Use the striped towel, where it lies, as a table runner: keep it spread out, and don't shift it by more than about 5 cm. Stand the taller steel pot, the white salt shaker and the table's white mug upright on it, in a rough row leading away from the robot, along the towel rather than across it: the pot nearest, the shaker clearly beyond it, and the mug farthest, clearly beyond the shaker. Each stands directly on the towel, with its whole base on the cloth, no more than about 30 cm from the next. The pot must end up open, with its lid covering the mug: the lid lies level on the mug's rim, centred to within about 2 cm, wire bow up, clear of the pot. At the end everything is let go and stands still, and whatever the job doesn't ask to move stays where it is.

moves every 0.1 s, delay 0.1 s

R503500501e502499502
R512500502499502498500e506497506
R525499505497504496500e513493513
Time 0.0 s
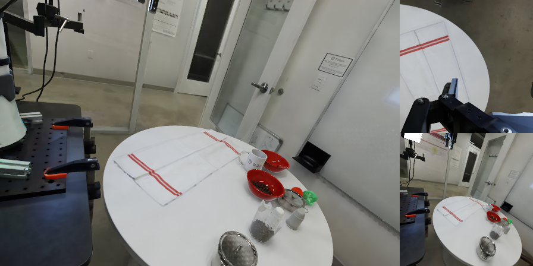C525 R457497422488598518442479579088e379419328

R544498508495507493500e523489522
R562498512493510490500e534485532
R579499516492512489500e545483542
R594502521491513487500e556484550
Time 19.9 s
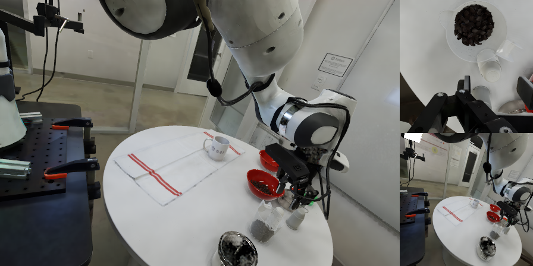C525 R597594369511599504471500596061e483485337

hold
R506506503500501498500
R511513507501501497500
R518528512501502495500
R525541517502502494500
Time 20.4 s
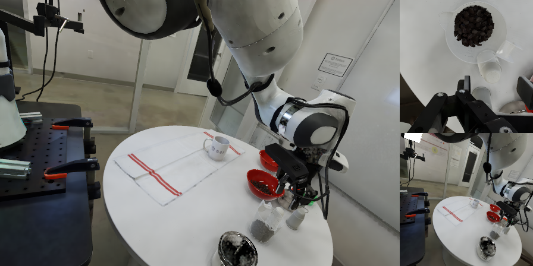C525 R597594369511599503472500596061e483486338

R523550514502502494500
R519553510502501495500
R514547504502501496500
R511539499501501496500
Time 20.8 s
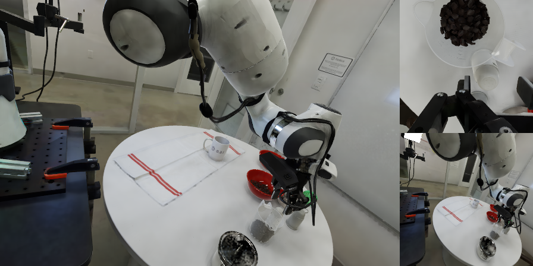C525 R599605373513599504473500596061e484495342

R511526497501500496500
R511516497501499496500
R511509498500499496500
R511507499500498496500
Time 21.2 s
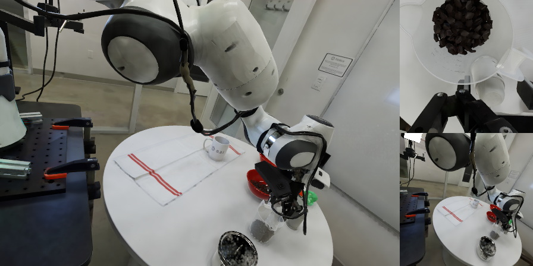C525 R599612373514599504475499597061e484502344

R510507500500498497500
R509508500500498497500
R508507499500498497500
R507505498
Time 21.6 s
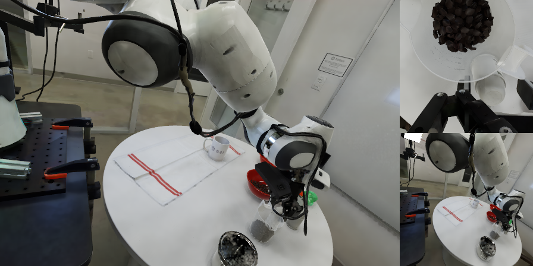C525 R600613374515599504474499597061e484503344

R506501497
R504498498
R502497500
R500497501
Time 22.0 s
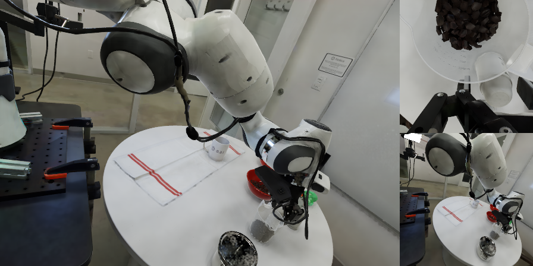C525 R602614373517598504473500596061e484506345

R499498502
R498500501
R498500500
R497500499
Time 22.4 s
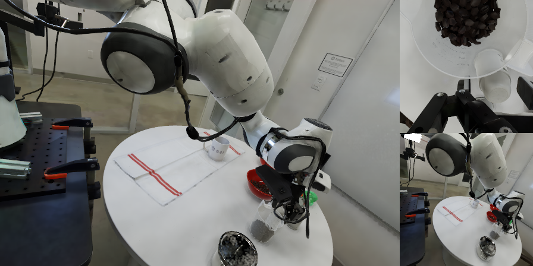C525 R603614373517598505473500596061e484506345

R497500499
R497500499
R497500499
R497500500
R498500499
R498500499
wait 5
R500498500500500501460
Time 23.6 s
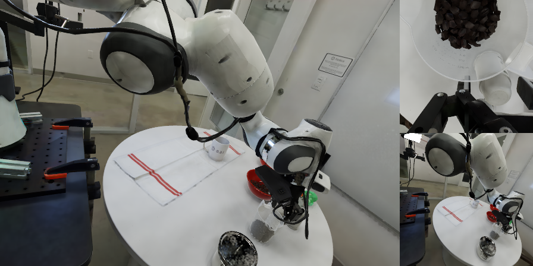C525 R602614373517598505473500596061e484506345

R499499500500500501460
R499499500500500501460
R500499499499500500460
R500499499499500500462
